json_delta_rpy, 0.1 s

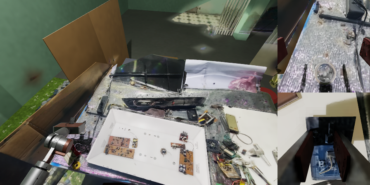R 80 -948 29, 0 0 -100, -61 -80 0, 23. L 557 412 114, 74 0 -68, -1 -100 -1, 84. Base. Camera 62 -2 922, 70 -1 -72, -1 -100 0

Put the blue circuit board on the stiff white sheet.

{"right": {"position": {"x": 0.2, "y": 0.0, "z": -1.9}, "grip": 0.00}}
